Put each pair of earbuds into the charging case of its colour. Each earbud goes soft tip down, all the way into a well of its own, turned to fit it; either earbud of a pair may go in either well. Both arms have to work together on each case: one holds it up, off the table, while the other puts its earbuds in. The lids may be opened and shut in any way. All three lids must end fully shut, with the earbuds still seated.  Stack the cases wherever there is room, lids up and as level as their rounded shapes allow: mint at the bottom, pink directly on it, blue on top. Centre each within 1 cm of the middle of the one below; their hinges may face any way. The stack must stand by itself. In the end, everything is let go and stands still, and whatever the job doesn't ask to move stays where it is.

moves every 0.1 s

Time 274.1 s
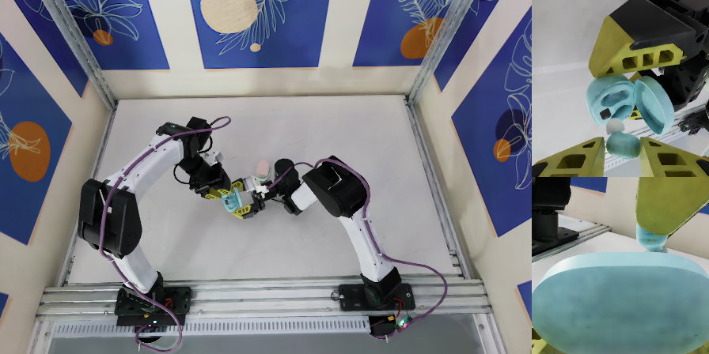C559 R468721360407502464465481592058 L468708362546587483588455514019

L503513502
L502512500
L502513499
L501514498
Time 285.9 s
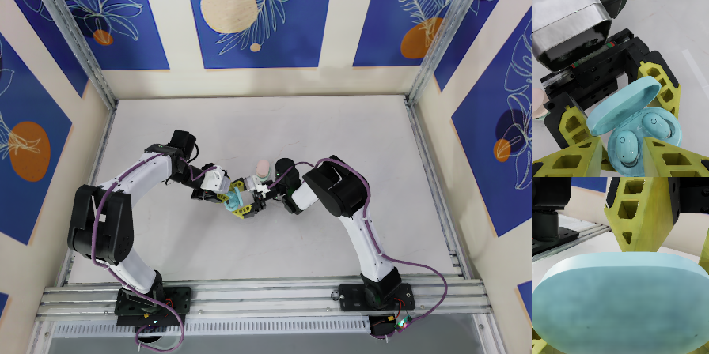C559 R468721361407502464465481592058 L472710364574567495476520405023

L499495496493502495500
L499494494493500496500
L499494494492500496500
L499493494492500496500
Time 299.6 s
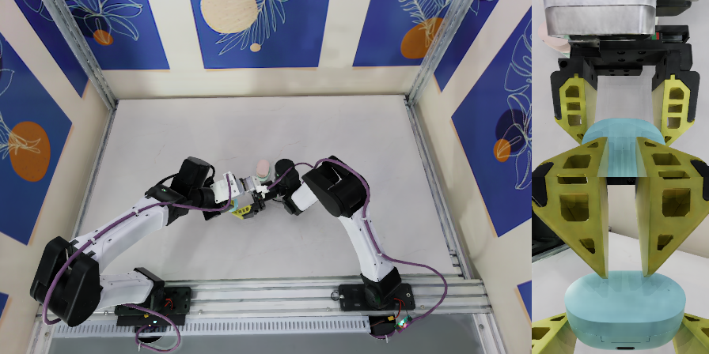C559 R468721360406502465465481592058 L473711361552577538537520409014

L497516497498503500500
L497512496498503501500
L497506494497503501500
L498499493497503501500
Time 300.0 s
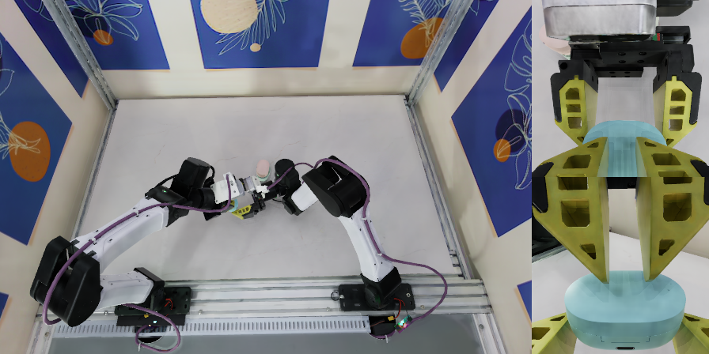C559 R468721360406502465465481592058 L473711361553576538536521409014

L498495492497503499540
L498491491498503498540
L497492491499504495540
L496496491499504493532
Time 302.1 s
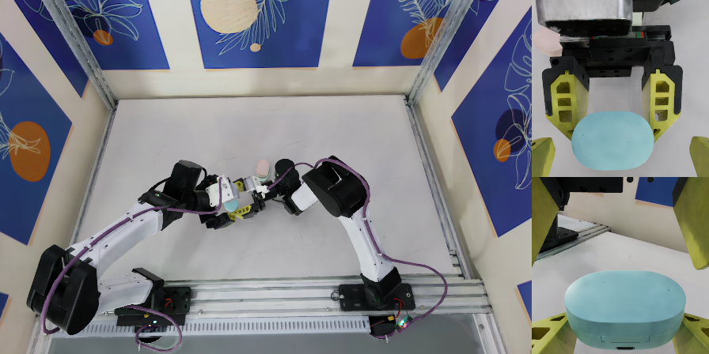C559 R468721361406502465465481592058 L472711358559573535533518407084

L503510509
L503507509
L503507508
L503508508502499499500
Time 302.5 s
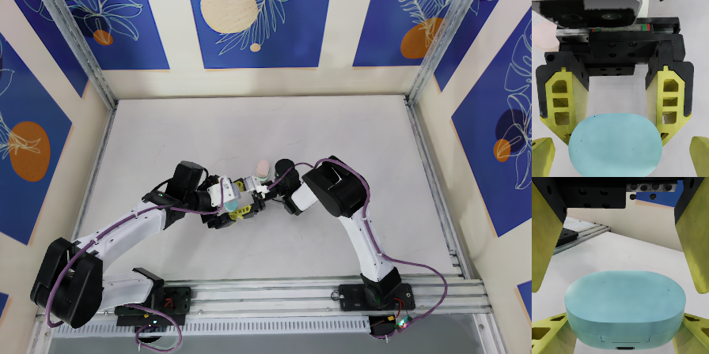C559 R468721361406502465465481592058 L472714360559572535533518407084

L503508507
L502505506
L502502505
L502500505
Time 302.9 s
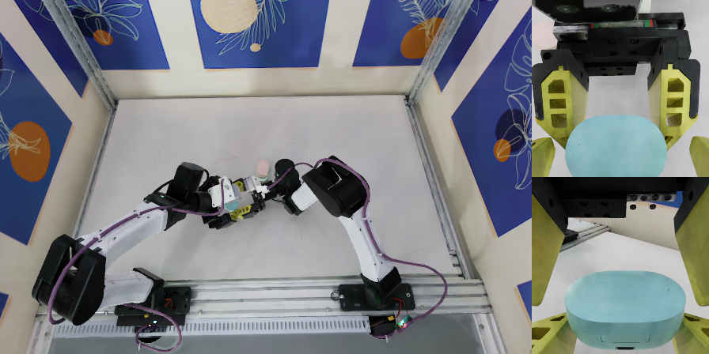C559 R468721361406502465465481592058 L473715360560572536534519408084

L501501504
L501502504
L501502503
L501502503
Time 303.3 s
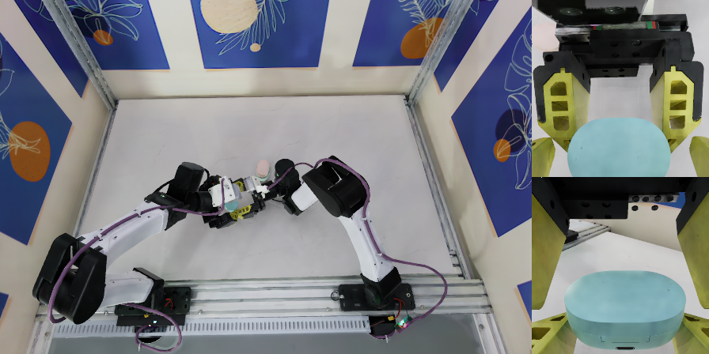C559 R468721361406502465465481592058 L473715361560571537534519408084

L500501502
hold
hold
hold
L500500500500499500494
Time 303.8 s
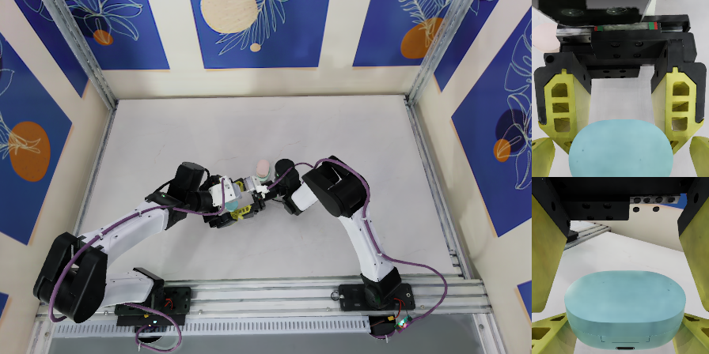C559 R468721361406502465465481592058 L473715361560571537534519408083

L500500500500500500494
L500500500500500500487
L499501500500499500487
L499501500499500500487
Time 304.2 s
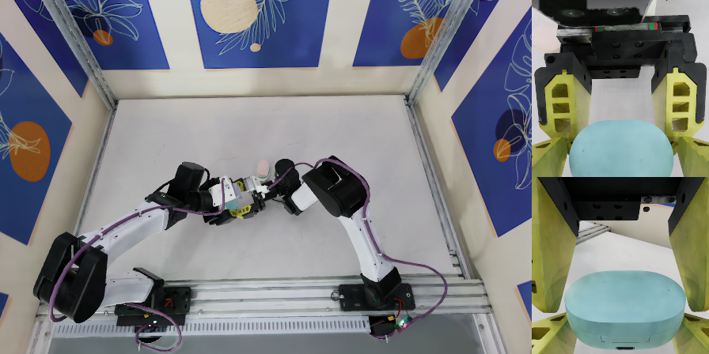C559 R468721361406502465465481592058 L473715361560571537534519408067

L499501500499500500487
L499500500500500500487
L500501499499500500487
L500501499499500500494
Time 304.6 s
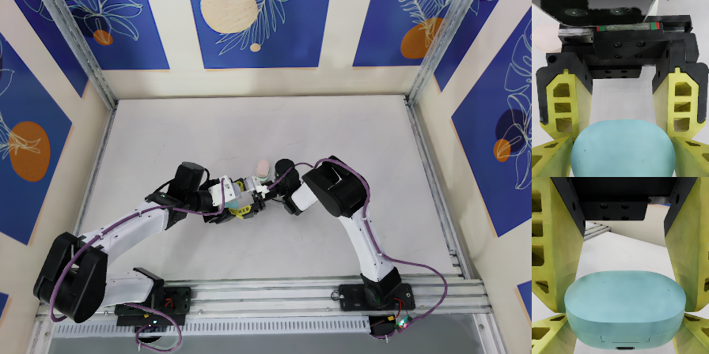C559 R468721360406502465465481592058 L473715362560571537534520408060

L500500499499500500494
L500501499499500500494
L500500499499500500504
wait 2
R500500500500500500519
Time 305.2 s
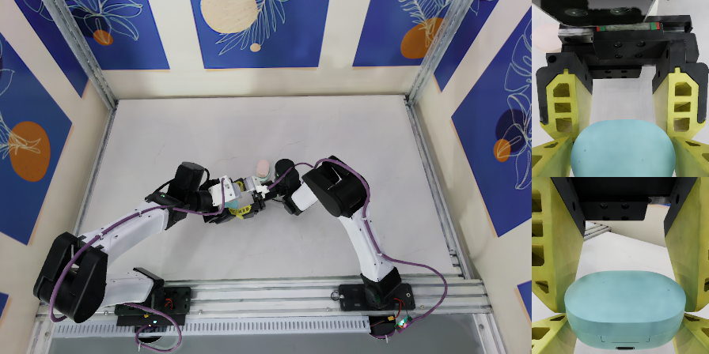C559 R468721360406502465465481592058 L473715362560571537534520408060

R500500500500500500519
R500500500500500500517
hold
hold
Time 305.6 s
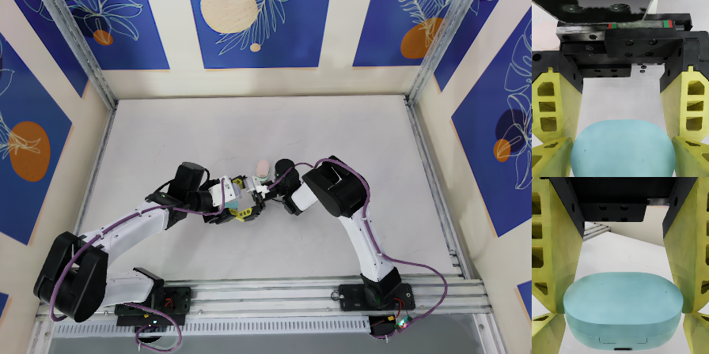C559 R468721361406502465465481592075 L473716361560571537534519408060

hold
R501500500
R503500501 L500498501
R510500503 L499495500
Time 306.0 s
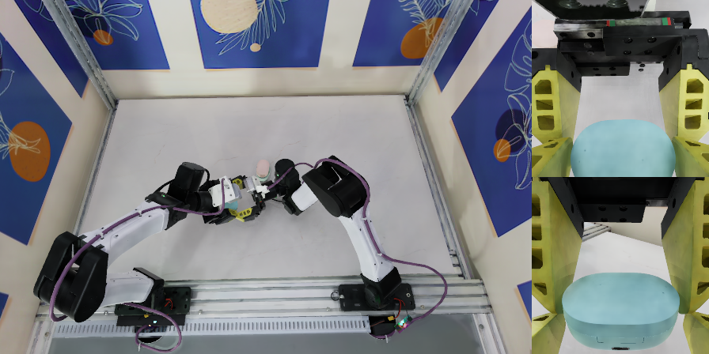C559 R468721361406502465465481592075 L473716361559572536534518408060

R516500505 L498492500
R529499506 L499486504501498499500
R538498502499500499500 L501479508501496499500
R543492495498501499500 L508474521501491497500
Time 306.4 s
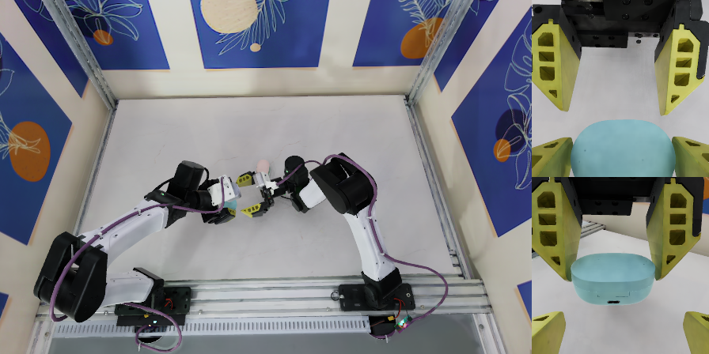C559 R476720364405502469469482593075 L472714362559573536536516408060

R543487489497503499500 L512474531500487497500
R535487487498503500500 L512481530499487498500
R531481490498506500500 L514489532497485498500
R530477494496509500500 L518491532497483497500
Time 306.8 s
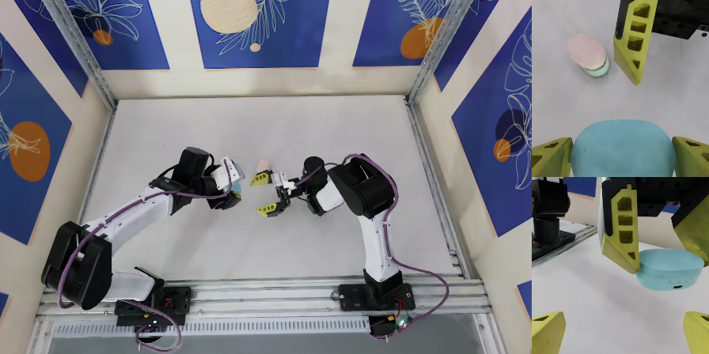C559 R488714362403501475475481595075 L475709371556572541548512413060

R529476496495510499500 L520490533498483497500
R530474501493512500500 L522487537500481495500
R530476505491514499500 L524484541502480494500
R529483506488514499500 L524484540503481493500
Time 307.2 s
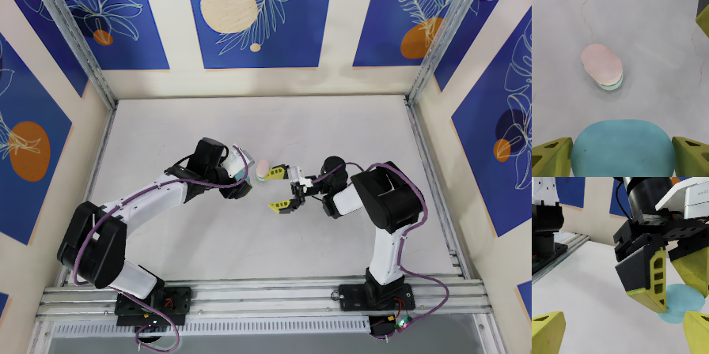C559 R497702362401499486486480597075 L481709380551574544562504422060

R528490502485512498500 L523485538504483493500
R526499498482509497500 L521486533505485493500
R524505496481507497500 L519488529506487494500
R520507496482505497500 L517488526507490494500
